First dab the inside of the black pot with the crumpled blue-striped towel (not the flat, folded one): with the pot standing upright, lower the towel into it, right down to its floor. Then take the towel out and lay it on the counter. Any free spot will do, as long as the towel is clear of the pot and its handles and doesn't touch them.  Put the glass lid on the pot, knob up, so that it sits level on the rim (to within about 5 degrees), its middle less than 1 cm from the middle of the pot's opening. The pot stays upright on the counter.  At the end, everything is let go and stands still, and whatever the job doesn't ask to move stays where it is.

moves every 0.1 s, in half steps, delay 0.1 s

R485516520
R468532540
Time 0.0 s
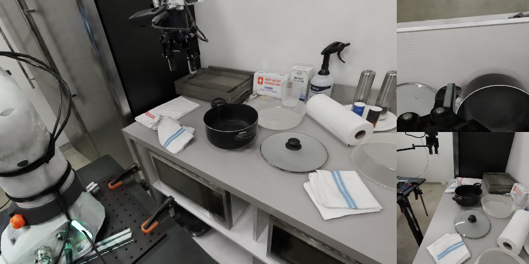C534 R480553415502600492431507572084e407444334

R467532542
R457542552503502500500
R455548556
R449552561
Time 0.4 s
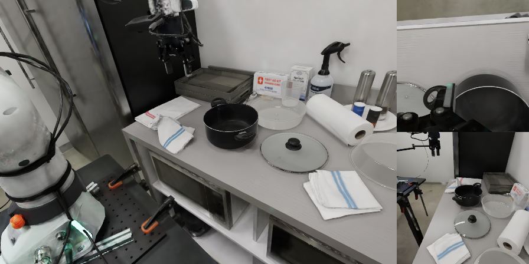C534 R475558422503600492430508571084e410444338

R457542549
R454544552
R454546554504504502500
R450550562
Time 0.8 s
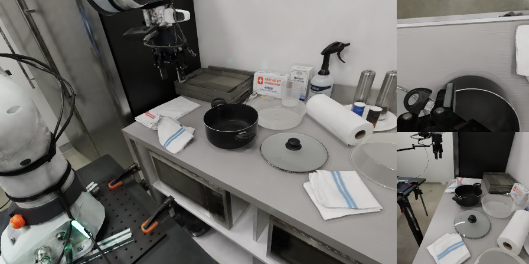C534 R468564429502600493430507571084e413444343

R460540552
R457542555
R459542561501502502500
R455546569
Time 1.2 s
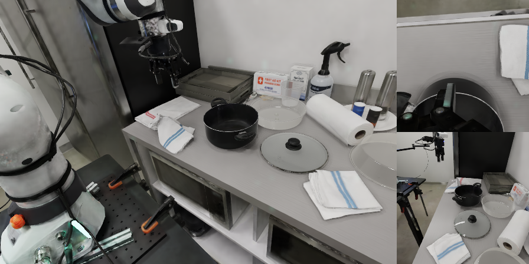C534 R462570436502600494430505571084e415445347

R465538556
R465542559502502499500
R464544561
R459550568
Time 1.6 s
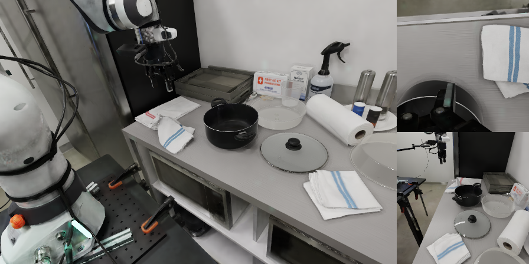C534 R455577444501600495430504571084e419447354

R467540554
R465544559500502500500
R463546563
R458550569503502500500
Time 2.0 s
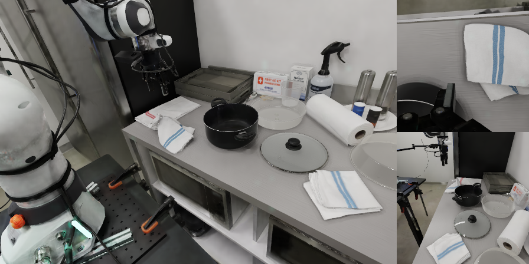C534 R449582451501600496430504571084e423449360

R466542557
R463544560
R462546561
R458550569
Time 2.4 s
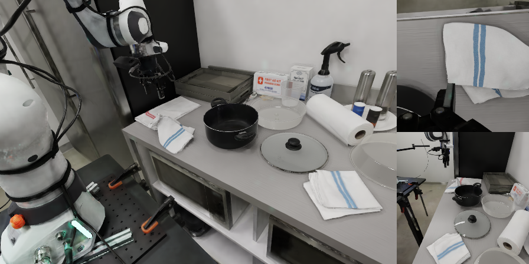C534 R443588459500600497430502571084e426453368

R465542559502502499500
R463546560
R463548563
R459552568
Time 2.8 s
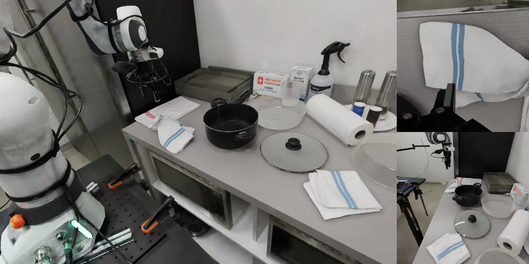C534 R435595468499600497430501571084e428458376

R469544558502502499500
R469550558
R470556559
R467562564502502496500
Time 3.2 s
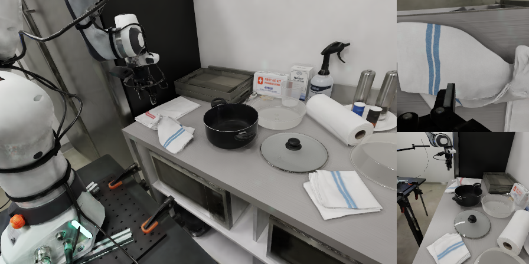C534 R429601475499600498429500571084e428464384

R474552554
R476558550
R482560545
R487558541503502498500
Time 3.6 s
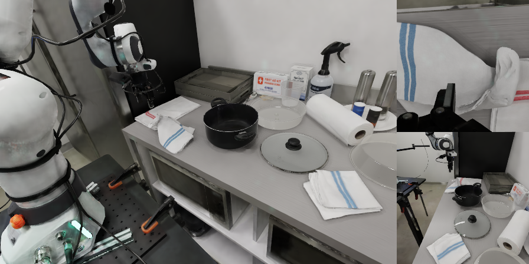C534 R423609482499600499429500571084e428470391

R489556537
R492548532
R499542524
R502534519
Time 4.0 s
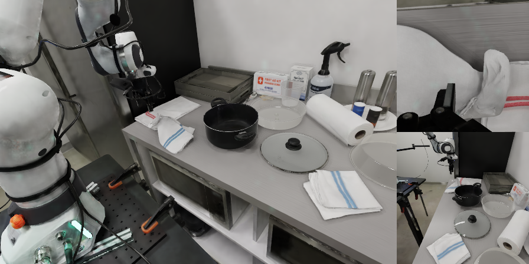C534 R421615486498600500429499571084e428475395

R504530512
R505526509
R505526509
R505524509
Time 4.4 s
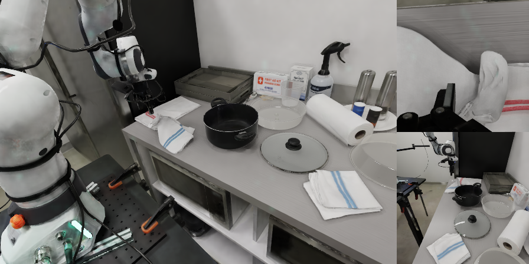C534 R420619487498600500429499571084e428479398

R503522508
R505518506
R507512505
R508508504
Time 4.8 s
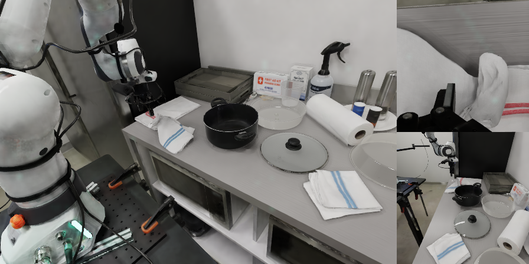C534 R420621488498600500429499571084e428480399

R508506504
R507504502
R504504502
R501504502
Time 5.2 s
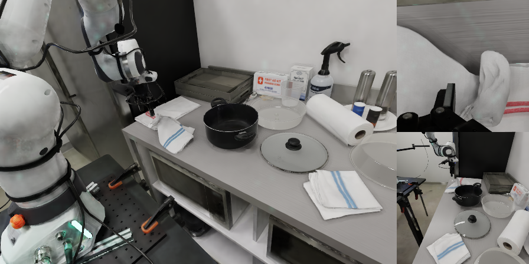C534 R420622488499600500430499571084e428481399

hold
hold
hold
hold
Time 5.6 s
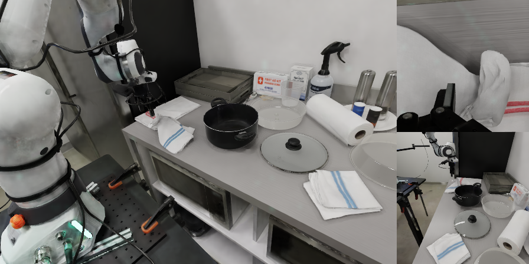C534 R420622488500600500430500571084e427481400

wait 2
R500522500500500500492
R500546500500500500492
R500566500500500500486
R498572501500500500493
R497560502500500500494
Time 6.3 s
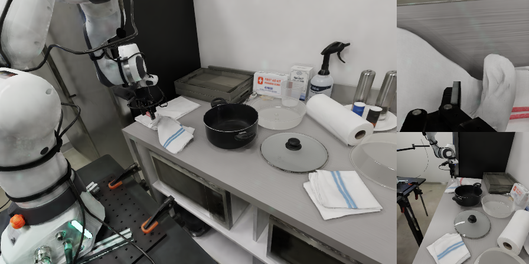C534 R421629487500600500430500571068e427485402

R497548505
R498538507
R501530507
R501524507
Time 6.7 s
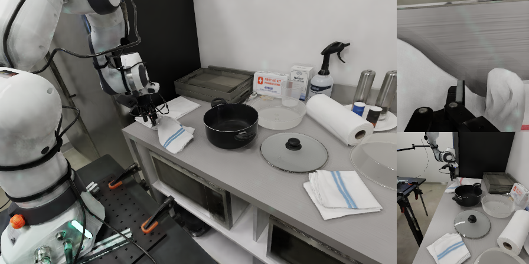C534 R420636487500600500430500571068e427489405

R501520504
R501520504
R500520503
R500522503
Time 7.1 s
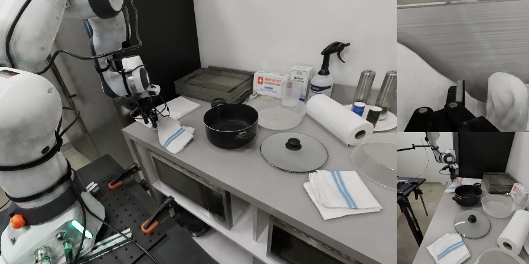C534 R420638488500600500430500571068e427492406

R501522502
R501518502
R503514500
R504510499
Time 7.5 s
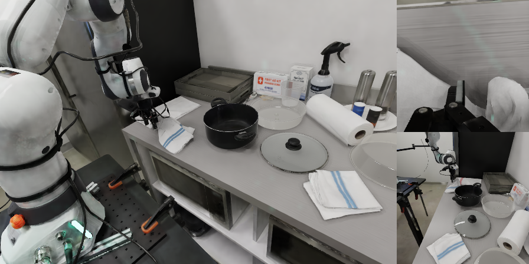C534 R420640488500600500430500571068e427493407

R504508499
R504506499
R504506499
R502504499
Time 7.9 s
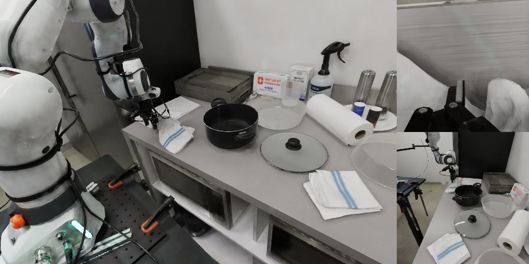C534 R420641488500600500430500571068e427494407

hold
hold
hold
hold
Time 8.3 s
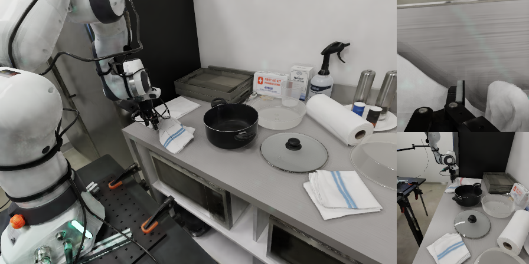C534 R420642488500600500430500571068e427494407

R500498500500502500460
R500498500500502500460
R500498500500500500460
R496498501498500501460
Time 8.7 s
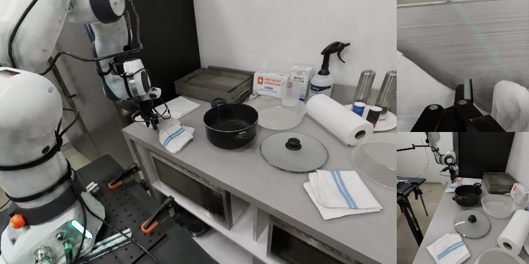C534 R421642488501600500430500572048e427494407

R493496501498500501460
R493496501498500501460
R493496501498500501460
R496498501
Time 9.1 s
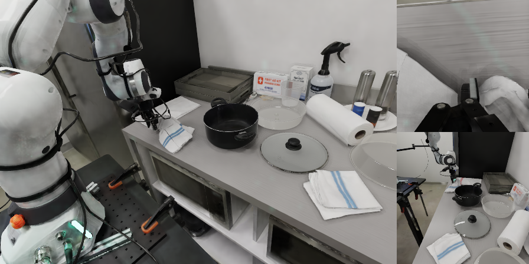C534 R421642488501600500430500572048e427494407

R497498500
hold
hold
hold
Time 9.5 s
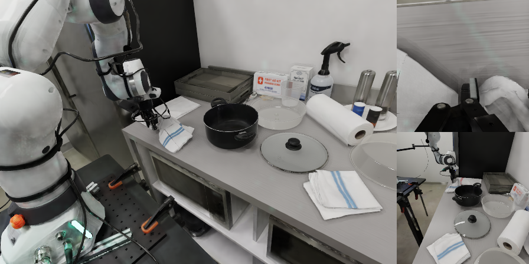C534 R421642488500600500430500571048e427494407

hold
hold
hold
hold
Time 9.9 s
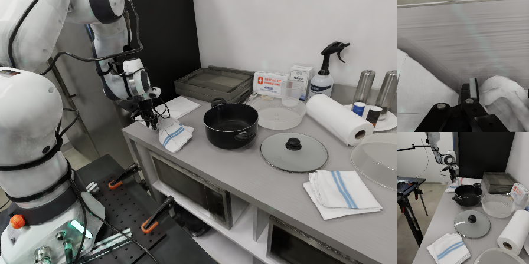C534 R420642488501600499430501571047e427494407

R500468497
R500438497
R503392498
R505352493
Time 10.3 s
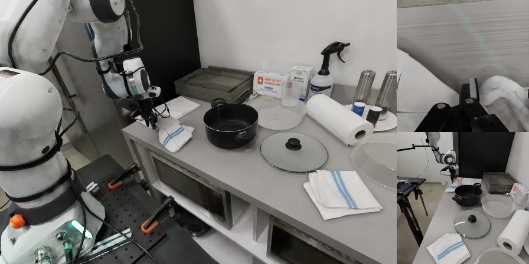C534 R420638490500600499431500572047e427491405

R513328484
R520318474
R531322465
R540330461
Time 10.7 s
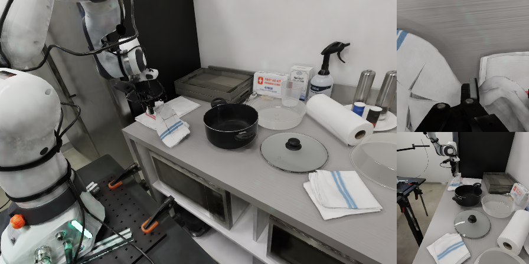C534 R422618492500600500432500573047e428481399

R549338459
R552342459
R559346459
R565350459
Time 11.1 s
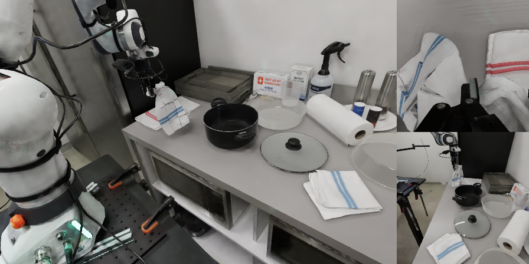C534 R429594490500600499432500573047e428468389

R579362458
R592372458
R594400461
R592424465
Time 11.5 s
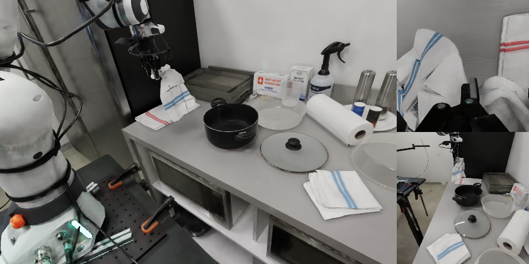C534 R441575486500600499432501573047e428460379

R587442472
R562462482
R566472484
R573476483
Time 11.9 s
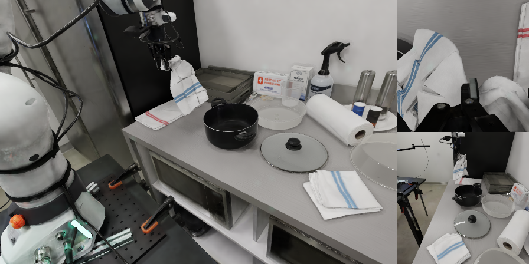C534 R454567483500600499431501573047e430458374

R586476480
R572480484
R576484486
R578488486
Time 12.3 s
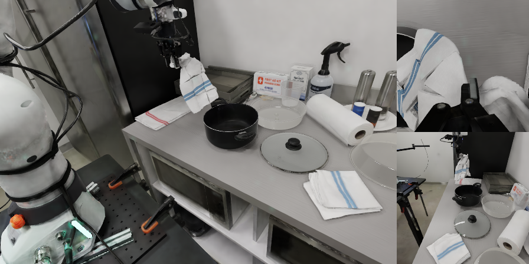C534 R466565480500600499431501573047e432458373

R588490486
R572494491
R573496493
R567498495
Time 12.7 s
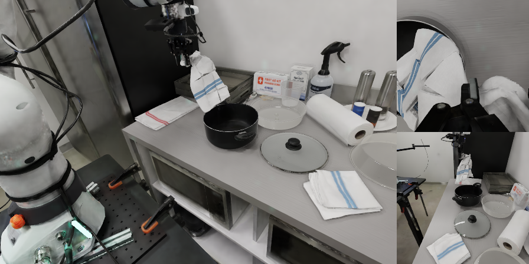C534 R476564477500600499431501573047e435458373

R566498496
R562496497
R553496499
R544496501
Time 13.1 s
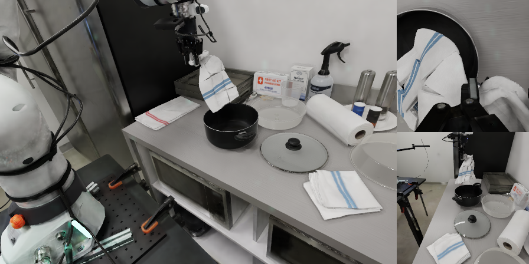C534 R486564475500600499431501573047e438460373

R535496503
R530496502
R528496500
R528496500
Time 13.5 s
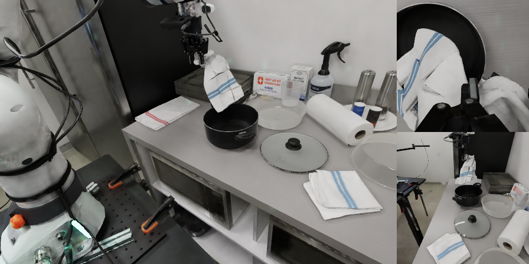C534 R489564475500600499431501573047e439461373

R528496500
R527496502
R520496502
R515498503
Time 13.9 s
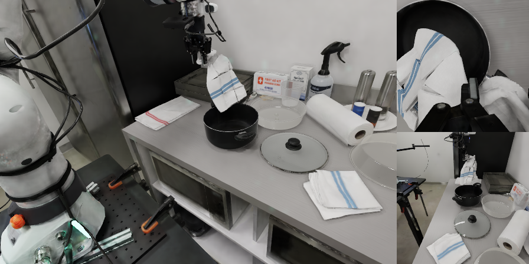C534 R492564474500600499431501573047e440461374

R511498504
R510496503
R510496503
R510496503
R507496502
